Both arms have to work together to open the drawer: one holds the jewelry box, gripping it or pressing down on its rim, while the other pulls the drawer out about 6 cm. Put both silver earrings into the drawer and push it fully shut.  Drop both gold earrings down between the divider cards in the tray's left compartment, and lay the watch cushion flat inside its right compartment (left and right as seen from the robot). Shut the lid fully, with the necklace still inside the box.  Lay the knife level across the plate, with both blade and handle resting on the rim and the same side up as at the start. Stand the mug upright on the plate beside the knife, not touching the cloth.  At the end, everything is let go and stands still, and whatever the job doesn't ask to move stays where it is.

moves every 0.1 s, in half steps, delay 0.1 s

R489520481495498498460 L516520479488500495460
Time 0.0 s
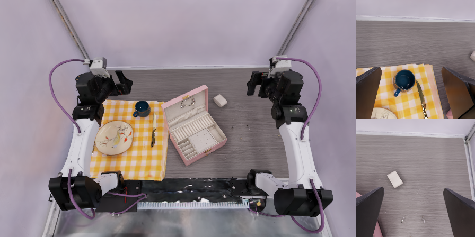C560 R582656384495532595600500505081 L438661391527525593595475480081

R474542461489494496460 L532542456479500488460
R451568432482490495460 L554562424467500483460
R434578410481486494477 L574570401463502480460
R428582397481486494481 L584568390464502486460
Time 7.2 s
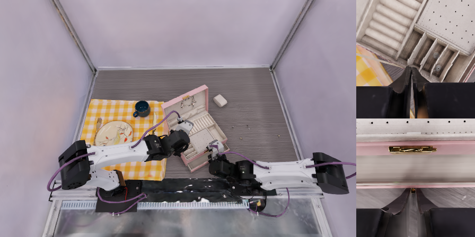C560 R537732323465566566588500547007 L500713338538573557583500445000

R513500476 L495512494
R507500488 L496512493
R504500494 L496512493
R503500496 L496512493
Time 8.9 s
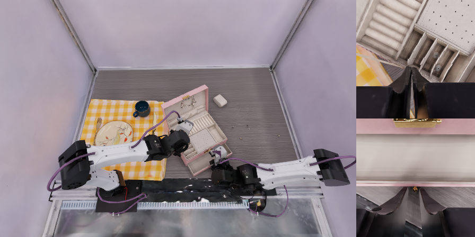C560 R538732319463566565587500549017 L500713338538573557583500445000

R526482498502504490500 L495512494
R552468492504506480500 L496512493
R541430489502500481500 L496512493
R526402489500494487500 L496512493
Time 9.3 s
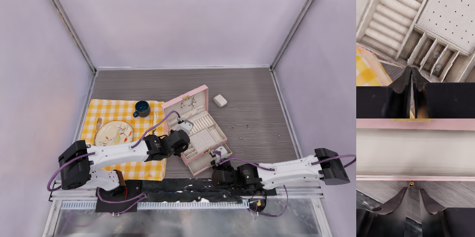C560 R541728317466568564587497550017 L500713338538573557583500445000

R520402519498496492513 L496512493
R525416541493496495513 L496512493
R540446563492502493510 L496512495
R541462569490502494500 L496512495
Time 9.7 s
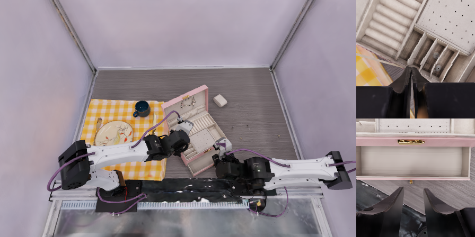C560 R543713323467568566590501544029 L500713338538573557583500445000

R535468567491500495500 L496512495
R528470571490502498500 L496512493
R529464591489514505500 L496512493
R530464608488524508500 L496512493
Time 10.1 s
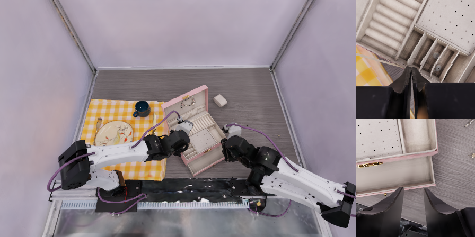C560 R553709335479573565595500530029 L500713338538573557583500445000

R538484624483544511500 L496512493
R543500633478560511500 L496512493
R537520625477568511500 L496512493
R532530620476576514500 L495512494
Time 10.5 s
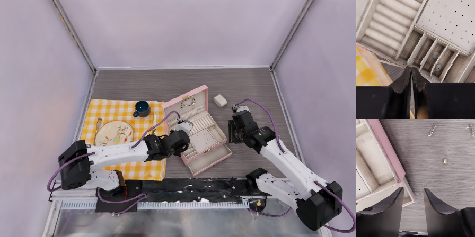C560 R564711353502584554600500497029 L500713338538573557583500445000

R525540606478576513500 L496512495
R523540598479576512500 L495512494
R520534582486558507500 L496512493
R517528563488542503500 L496512493
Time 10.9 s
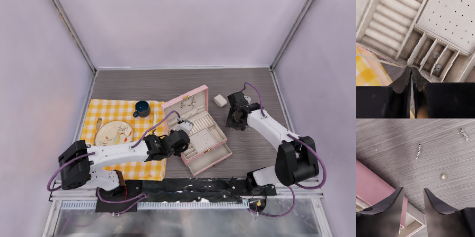C560 R567720368514592537593500464029 L500713338538573557583500445000

R514512533495526503500 L496512493
R511498517498516501500 L496512495
R510494506500510500500 L496512493
R510494502500506500500 L495512494
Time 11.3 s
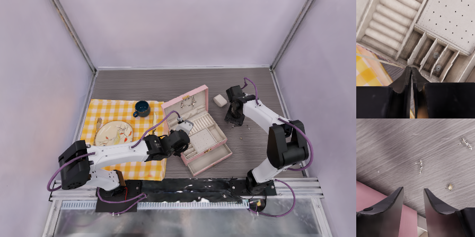C560 R567722372516593533590500456029 L500713338538573557583500445000

R510494502 L496512493
R510496502 L496512495
R508496503 L496512493
R504496503 L496512493
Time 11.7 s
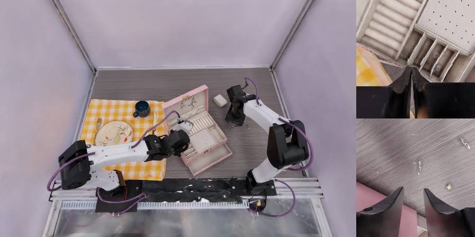C560 R568722372517593532589500454029 L500713338538573557583500445000

R501496502 L496512493
L496512495
L495512494
L496512493
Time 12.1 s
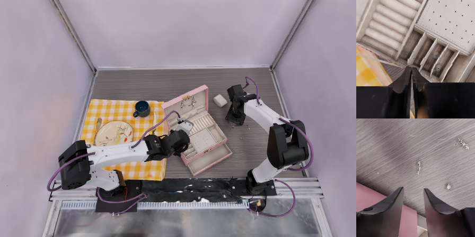C560 R568721372517593532589500454029 L500713338538573557583500445000

R504522505490500507500 L496512493
R511542508478500515500 L496512493
R513556514478502515500 L496512493
R510558511482500513500 L496512493
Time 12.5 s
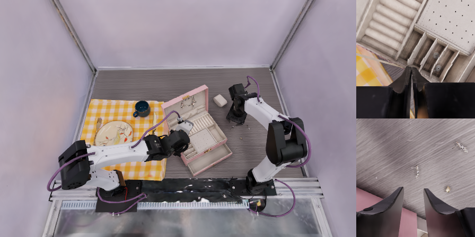C560 R572726374516595526586499450029 L500713338538573557583500445000

R497546504492496511500 L496512495
R489536510500494509500 L496512495
R489536505501492506500 L496512495
R490546494496492506500 L496512493
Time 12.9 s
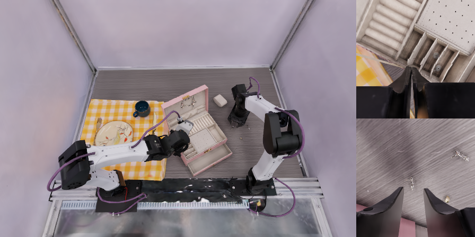C560 R573731376514596523586499448029 L500713338538573557583500445000

R490542485494492505500 L496512493
R490532485495492504500 L496512493
R489522487497492504500 L496512493
R491516491498492505500 L496512493
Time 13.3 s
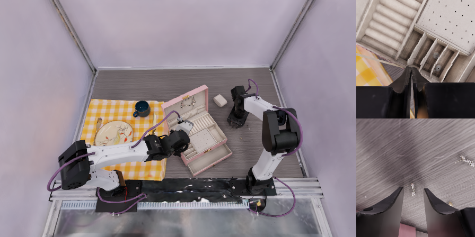C560 R573734375514597521586499448029 L500713338538573557583500445000

R492516488497494504500 L496512493
R492516488497494504500 L496512495
R492514488497494504500 L496512495
R495508494 L496512495
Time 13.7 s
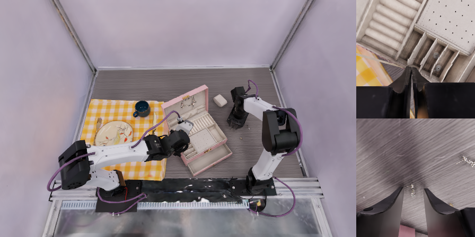C560 R573735374513597521586499450029 L500713338538573557583500445000

R496504500 L496512493
L496512493
L496512493
L496512493
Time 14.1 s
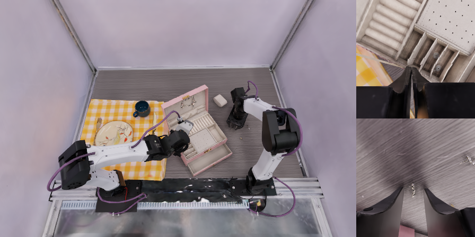C560 R572736374512597521587500451029 L500713338538573557583500445000

L496512493
L496512493
R501504497 L496512493
R501506497 L495512494
R502506499 L495512494
R502506499 L496512495
L496512493
L496512493
R500504500 L496512493
L495512494
L496512495
L496512493
L496512493
L496512493
L496512495
R502500499 L496512495
R502498499 L496512493
L496512493
L496512493
R500498500500500500471 L495512494
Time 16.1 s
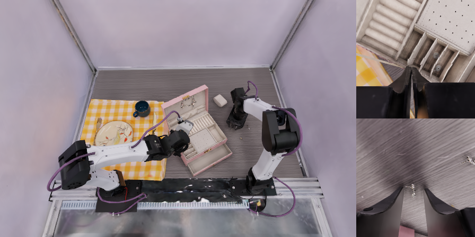C560 R572736374512597521587500451024 L500713338538573557583500445000

R500498500500500500471 L496512493
R501498497497500499481 L496512493
L496512493
L496512495
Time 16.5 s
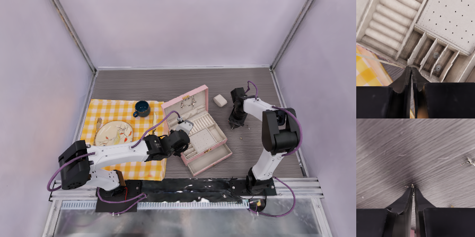C560 R572736374512597521588500452003 L500713338538573557583500445000

L496512495
L495512494
L496512493
L496512493
L496512493
R499474489497492499498 L496512493
R497450481496484500498 L496512493
R490426467507454501498 L496512495
R481402456520428504498 L495512494
R471398441535404507498 L495512494
R462412423539390507498 L496512493
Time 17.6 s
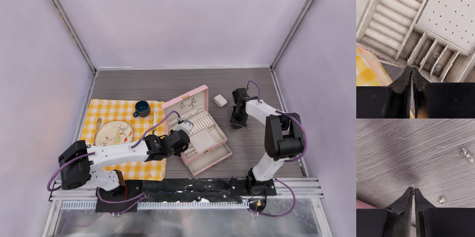C560 R571728368505596528596503473003 L500713338538573557583500445000

R460438408537388507498 L496512493
R460454404536390505498 L496512493
R452456406535406503498 L496512493
R442458404534420501498 L496512495
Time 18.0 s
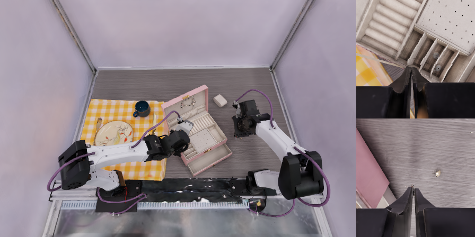C560 R568721352486590541597505522003 L500713338538573557583500445000

R424464417527448500498 L496512495
R417476427518476500498 L496512495
R416490441507496501498 L496512493
R423496453501512502498 L496512493
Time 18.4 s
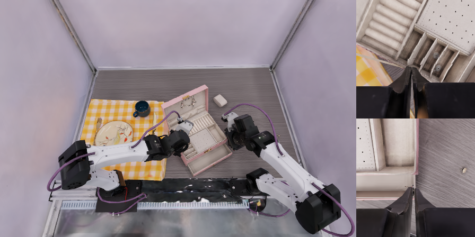C560 R551717338472584546587501550003 L500713338538573557583500445000

R441500466497512499498 L496512493
R454498474497508499498 L496512493
R473488491501508502498 L496512493
R483478502504508505498 L496512493
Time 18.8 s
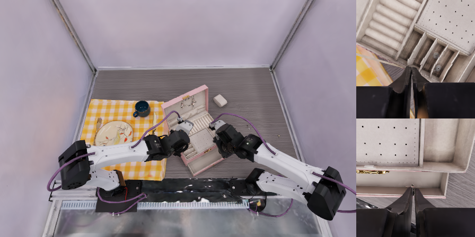C560 R545721333475587542586500551003 L500713338538573557583500445000

R492472511507508505498 L496512495
R492472511507506505498 L496512495
R489470510507504505498 L495512494
R489470510507504505498 L496512493
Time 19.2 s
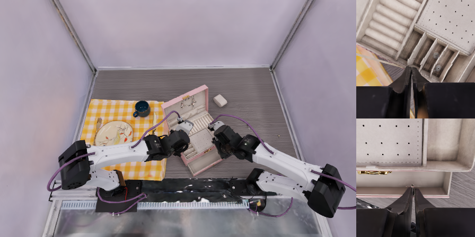C560 R545720333477587543588500548003 L500713338538573557583500445000

R490474507507502505498 L496512493
R497484504 L496512493
R502494499 L496512493
R502496499 L496512493
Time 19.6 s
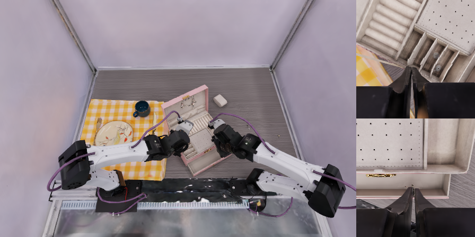C560 R544717334475585546588500547003 L500713338538573557583500445000

L496512495
L495512494
L495512494
L496512493
R494510505502500504498 L496512493
R489522510504498507498 L496512493
R491534509503498505498 L496512493
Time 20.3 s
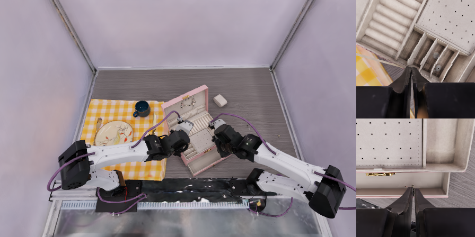C560 R543717335474585547588501547003 L500713338538573557583500445000

R494548505 L496512495
R498554501 L496512495
R496554502 L496512495
R502554499497500499498 L496512493
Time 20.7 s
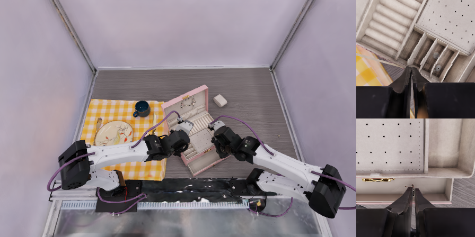C560 R543723335474584547588501547003 L500713338538573557583500445000

R506554495496500497498 L496512493
R505542496496500497518 L496512493
R505532496497498499518 L496512493
R502522499498500501516 L496512493
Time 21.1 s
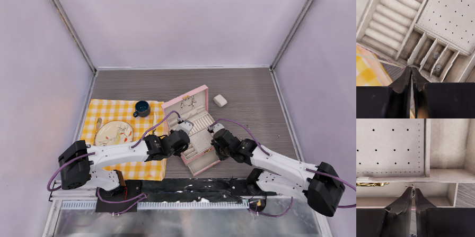C560 R544727334475585546588500547019 L500713338538573557583500445000

R502520499 L496512493
R503520496 L496512495
R505520496 L495512494
R505518496 L495512494
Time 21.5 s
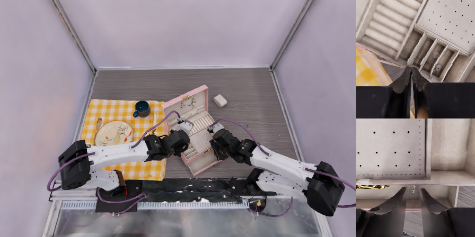C560 R544728334474585547588501547020 L500713338538573557583500445000

R501512497 L496512493
R497504499 L496512493
R507480488494492496500 L496512493
R518458473488486490500 L496512493
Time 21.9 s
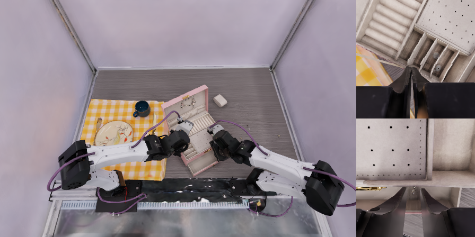C560 R544729334474585545588501548020 L500713338538573557583500445000

R539438490488480490522 L495512494
R553420512491476495522 L496512495
R582438540494480496516 L496512495
R597462548492478493500 L496512493
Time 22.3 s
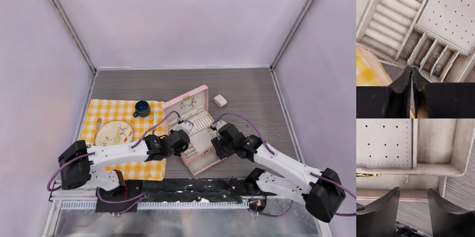C560 R554720339475587543587501548041 L500713338538573557583500445000

R610486562488482488500 L496512493
R616494577482484486500 L496512493
R611500595478488486500 L495512494
R606504604476492487500 L496512493
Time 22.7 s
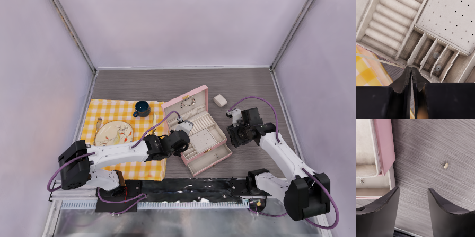C560 R574722353484593533590501543041 L500713338538573557583500445000

R596502609477492489500 L496512493
R590496612480494492500 L496512493
R573502600488496493500 L496512495
R560512582493498495500 L496512495
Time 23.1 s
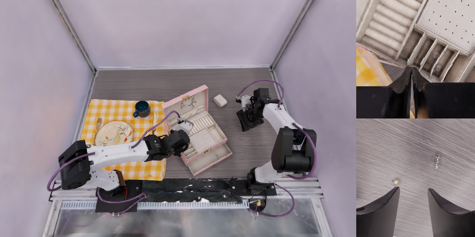C560 R587724371488596526591501542041 L500713338538573557583500445000

R533530544496496495500 L496512495
R515542526499498498500 L496512493
R506540513 L496512493
R504536503499498498500 L496512493
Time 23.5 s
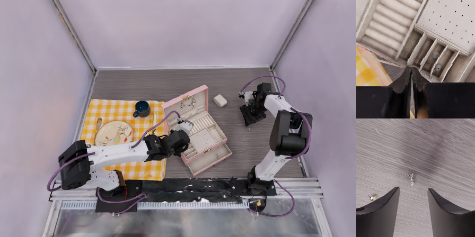C560 R591730376488596524591501541041 L500713338538573557583500445000

R500536491496496500500 L496512493
R497536486493496499500 L496512493
R499526485493498499500 L496512493
R498514487494498501500 L495512494
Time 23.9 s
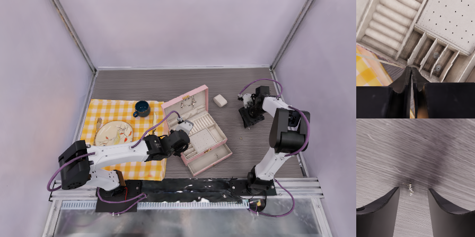C560 R591736375488597522591501542041 L500713338538573557583500445000

R501504493 L496512495
R501502493 L496512495
R499502494 L496512493
R497502495 L496512493
R497502495 L496512493
R497502495 L496512495
R499498494 L495512494
R499492494 L496512493
R499492494 L496512493
R499492494 L496512493
R497492495497496499460 L495512494
R497492495497496499460 L496512493
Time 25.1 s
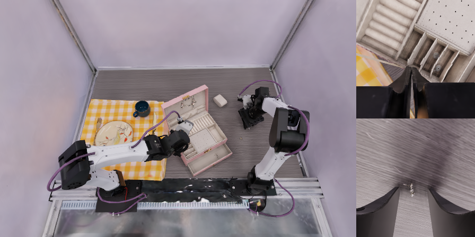C560 R591736375488597522591501542028 L500713338538573557583500445000

R497494495496498500472 L496512493
R501494493 L496512493
R501494493 L496512495
R500494496 L496512495
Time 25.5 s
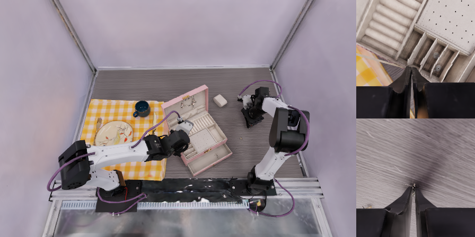C560 R591736374488597520591502542004 L500713338538573557583500445000

R500494500 L495512494
R500494504 L496512493
R502496504 L496512493
L496512493
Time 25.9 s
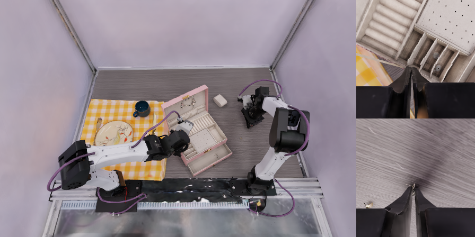C560 R591735374488597520591503542004 L500713338538573557583500445000

R496476493498500501497 L496512493
R489450483496502502497 L496512493
R467430465505502506497 L496512495
R446416449517504507497 L496512495
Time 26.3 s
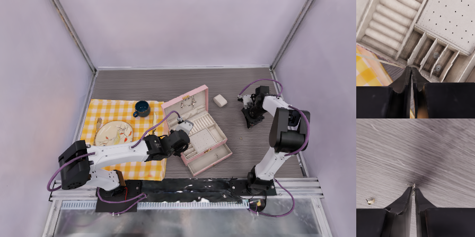C560 R590730372488597520591503542004 L500713338538573557583500445000

R418424420523506511497 L496512495
R396450393523506515497 L496512493
R387476379518510518497 L496512493
R390490380515514517497 L496512493
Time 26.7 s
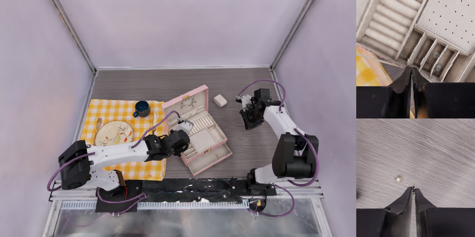C560 R576719357484593534590499544004 L500713338538573557583500445000

R388490399519516515497 L496512493
R390494411520518514497 L496512493
R398502428515514513497 L495512494
R408508440512512512497 L496512495
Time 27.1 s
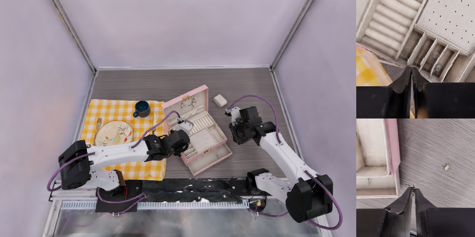C560 R557715342476587544588500548004 L500713338538573557583500445000

R431514458506508508497 L496512495
R447518468504502505497 L496512493
R471516487504504505497 L496512493
R487512500504506505497 L496512493
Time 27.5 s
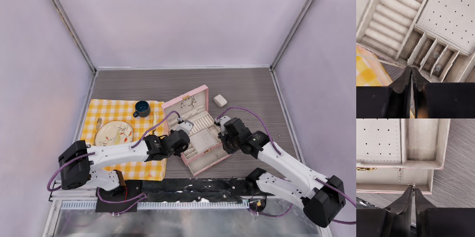C560 R549716336474587543586501551004 L500713338538573557583500445000

R495510507504508505497 L496512493
R495508509506508504497 L496512493
R495508509506508504497 L496512493
R495508509506506504497 L495512494
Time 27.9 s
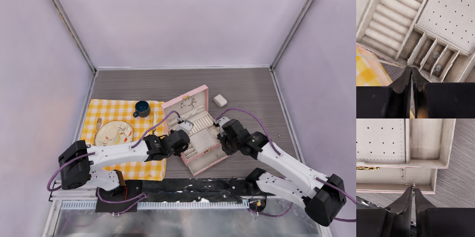C560 R550717336475586544587501549004 L500713338538573557583500445000

R495506507504504503497 L496512495
R494504505 L495512494
R495500504 L496512493
L496512493
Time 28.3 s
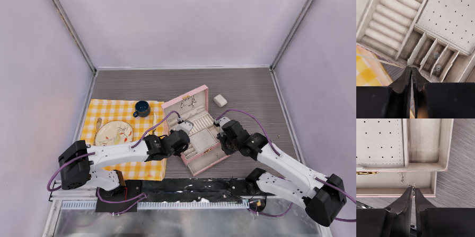C560 R549717337474585546588501548004 L500713338538573557583500445000

L496512493
R501504497 L496512495
R501504497 L496512493
R501504497 L495512494
R501504497 L496512493
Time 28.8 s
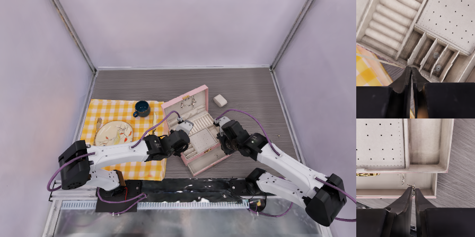C560 R549717337474585546588501547004 L500713338538573557583500445000

L495512494
L496512493
L496512493
L496512493
R497512504503500501497 L496512495
R494522510504500505497 L496512495
R494532510504500505497 L496512495
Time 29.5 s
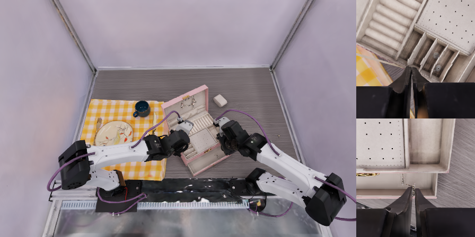C560 R549720337475585545588501548004 L500713338538573557583500445000

R495532512504500505497 L496512493
R493528512504500505497 L496512493
R493526512504500505497 L496512493
R496528506 L496512493
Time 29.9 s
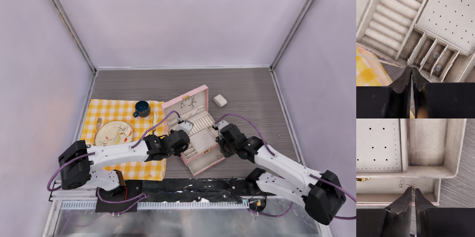C560 R549726336475586545588501548004 L500713338538573557583500445000

R499530503501500502497 L496512493
R499518503501500502517 L496512493
R496504506501500502517 L496512495
R494494510504500503515 L496512495
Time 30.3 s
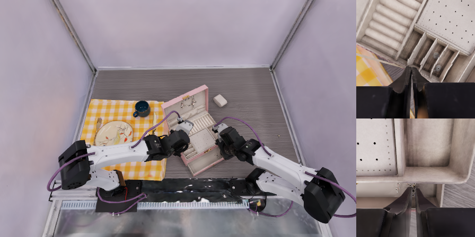C560 R550730336476586544588500548018 L500713338538573557583500445000

R495494509 L495512494
R496494506 L496512493
R496494506 L496512493
R498496505 L496512493
